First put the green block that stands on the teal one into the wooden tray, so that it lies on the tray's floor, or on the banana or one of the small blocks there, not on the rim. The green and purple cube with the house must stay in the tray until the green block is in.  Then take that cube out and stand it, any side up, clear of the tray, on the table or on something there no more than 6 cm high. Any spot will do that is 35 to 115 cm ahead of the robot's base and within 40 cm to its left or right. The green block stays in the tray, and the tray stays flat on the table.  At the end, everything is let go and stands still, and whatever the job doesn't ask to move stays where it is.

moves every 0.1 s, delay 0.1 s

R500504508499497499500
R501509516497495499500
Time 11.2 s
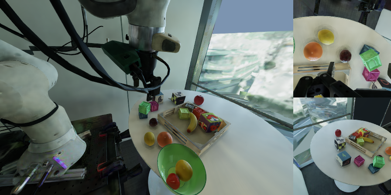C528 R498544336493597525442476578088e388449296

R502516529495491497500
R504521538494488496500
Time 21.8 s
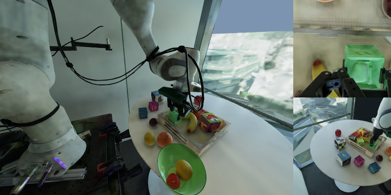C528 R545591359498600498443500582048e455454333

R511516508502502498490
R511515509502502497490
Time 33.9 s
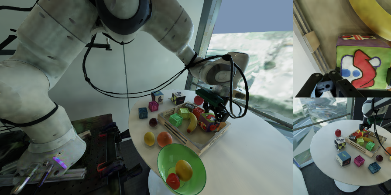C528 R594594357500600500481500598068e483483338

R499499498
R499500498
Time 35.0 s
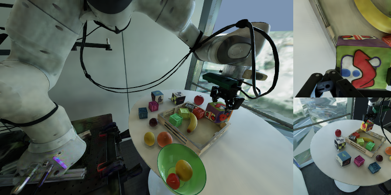C528 R596570350502600500482501598068e478474335

R512499454500496503490
R513501456500496502490
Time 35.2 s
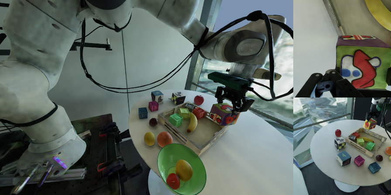C528 R596569342502600500482501598068e478473332

R515502459500496502490
R517503459500496502490
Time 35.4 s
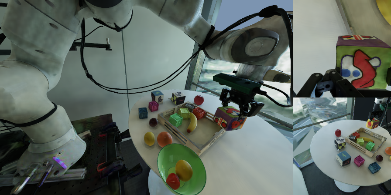C528 R597568335501600500481501598068e479473330

R518503458500496502490
R519504459500496502490
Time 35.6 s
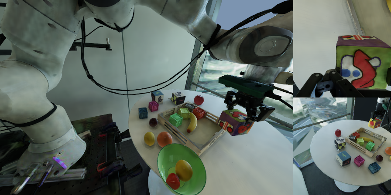C528 R598568328501600499480501598068e480474327

R519511460501496501490
R519519462501496501490
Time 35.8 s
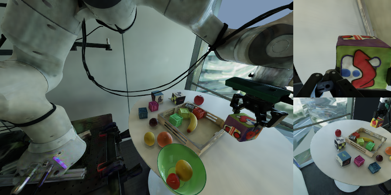C528 R600568321501600499480501598068e481475325

R518523467501497501490
R517534478502497501490
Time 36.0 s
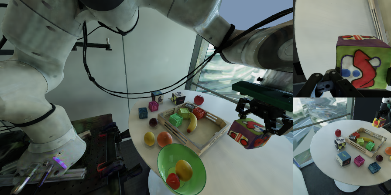C528 R601570315501600498479502598068e483477323

R516540489502497501490
R516543497502497500490
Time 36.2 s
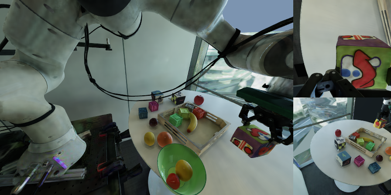C528 R601574310499600498478502598068e485479321

R516534502502497499490
R516530504503498498490
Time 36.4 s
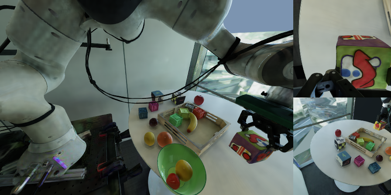C528 R601580309498600497478502597068e486482321

R515525504503498498490
R514522504503498498490
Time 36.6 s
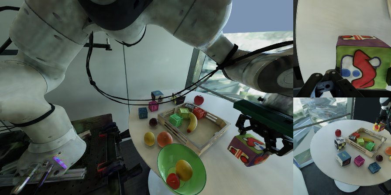C528 R602584309498600497478502597068e487484321

R514520504503498498490
R513518504503498498490
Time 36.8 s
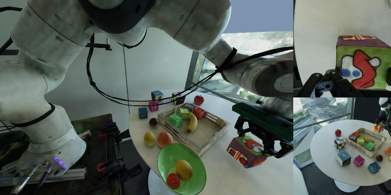C528 R602587309498600497477503597068e488485322

R513516504503498498490
R513516504504499498490
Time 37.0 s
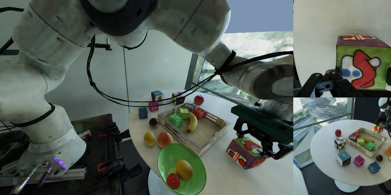C528 R602589309498600497477503597068e488486322

R512515504504499498490
R512516503504499498490
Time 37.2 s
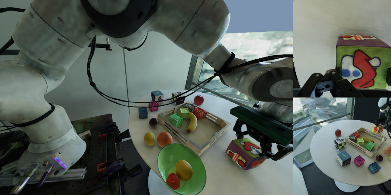C528 R602590309498600497477503597068e489487322

R512514503503498498490
R511512503503498499490
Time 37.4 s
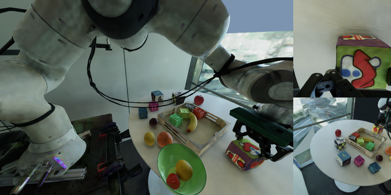C528 R602592309499600497478503597068e489487322

R511509504503498499490
R512507504503498499490
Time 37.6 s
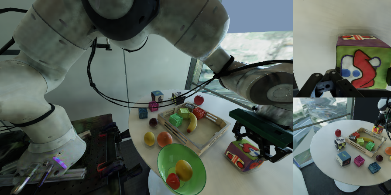C528 R602593309498600497477503597068e489488322

R512506504503498498490
R512505503503499498490
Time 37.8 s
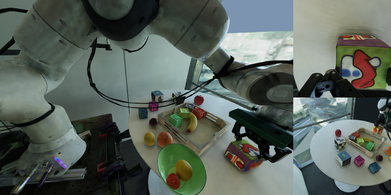C528 R602593309498600497477503597068e489488322

R511505502503499498490
R510503501
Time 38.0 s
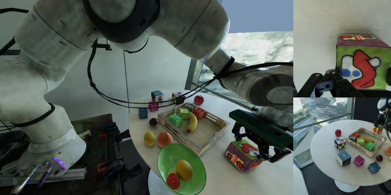C528 R603594310499600498477501597068e490489321

R507500501
R504499501
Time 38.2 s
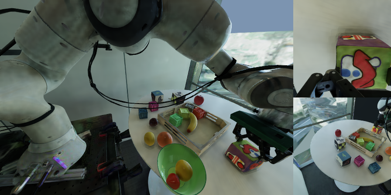C528 R604595310500600499476500597068e490490321

R501498502
R499498502
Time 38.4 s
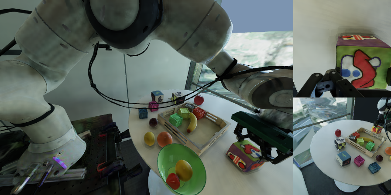C528 R605594310500600500476500597068e491491320

R499499501
hold
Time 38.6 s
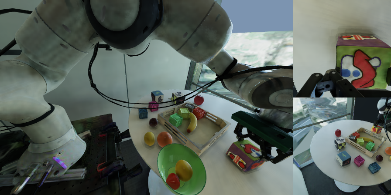C528 R606594310500600500476500597068e491491320

R498499500
R498499500
R498499500
R498499500
R498499500
R498500500
R498500500500500501520
R498499500500500501520
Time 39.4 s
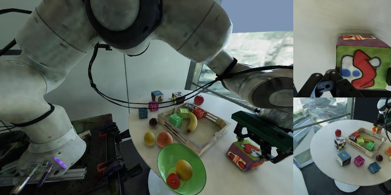C528 R606594310500600500476500597068e491491320

R498499500500500501520
R498499500500500501513
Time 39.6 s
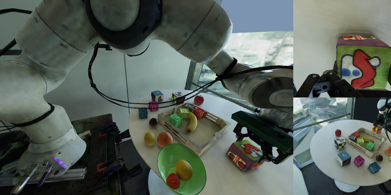C528 R606594310500600500476500597079e491491320

R498500500
R498500500
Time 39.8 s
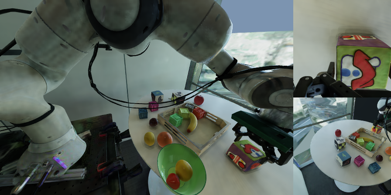C528 R606594310500600500476500597088e491491320

R498500500
R498499500
R498500500
hold
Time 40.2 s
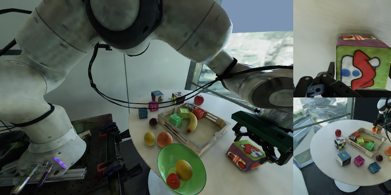C528 R605594310500600500476500597088e491491320

hold
hold
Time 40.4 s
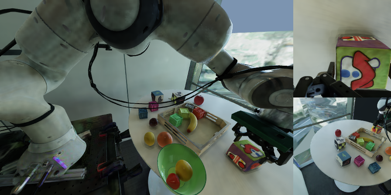C528 R605594310500600500476500597088e491491320

R500489499
R500480499
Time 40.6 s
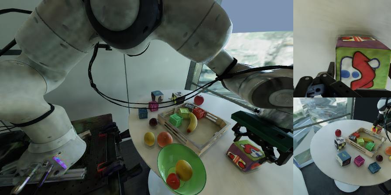C528 R605594310499600500476500597088e491491320

R500464499
R500453500
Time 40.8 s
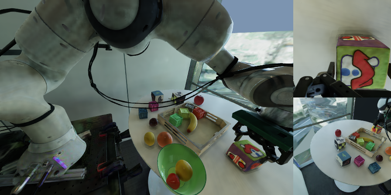C528 R605592310499600500476500597088e490490320

R500452500
R499456500
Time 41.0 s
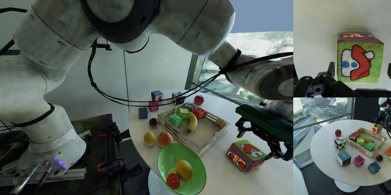C528 R606585310500600501476499597088e489488320

R498473499
R498488498
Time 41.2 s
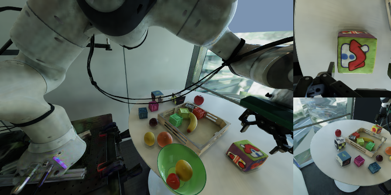C528 R606578311500600501476499597088e488486320

R499498497
R499502497
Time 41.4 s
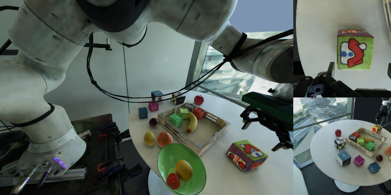C528 R605576311500600502476498597088e488484320

R499502497
R500502497
R500502497
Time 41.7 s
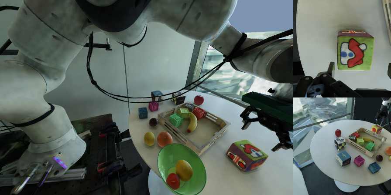C528 R605576311500600501476499597088e488484320

R500502498
R500502499
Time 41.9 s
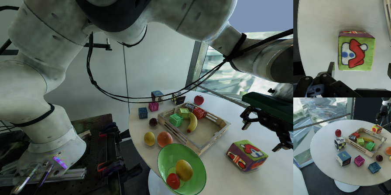C528 R605576310499600501475499597088e488484320

R500502499
hold
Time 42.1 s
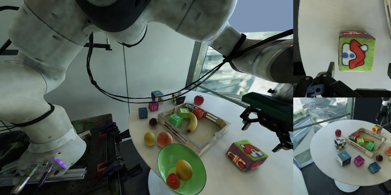C528 R605576310499600500475500597088e488484320

hold
hold
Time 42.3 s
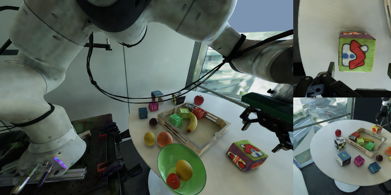C528 R605577310499600500476500597088e488484320

hold
hold
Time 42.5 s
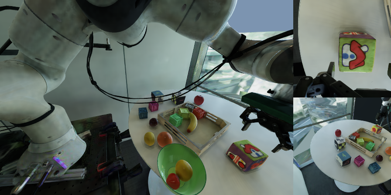C528 R605577310499600500476500597088e488484320

hold
hold
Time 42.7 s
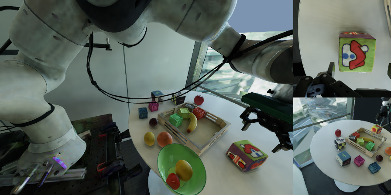C528 R605577310499600500476500597088e488484320

hold
hold
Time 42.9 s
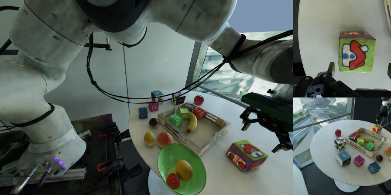C528 R605577310499600500476500597088e488484320

hold
hold
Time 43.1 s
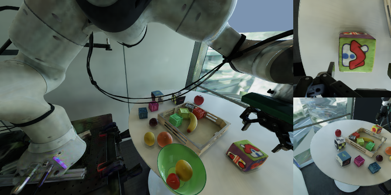C528 R605577310499600500476500597088e488484320

hold
hold
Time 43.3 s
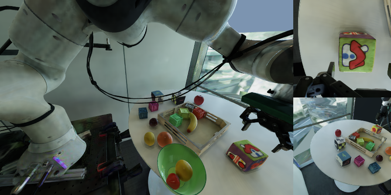C528 R605577310499600500476500597088e488484320

hold
hold
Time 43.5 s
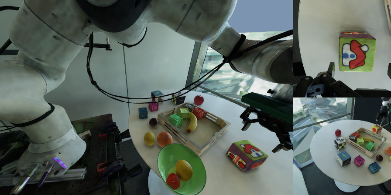C528 R605577310499600500476500597088e488484320

done
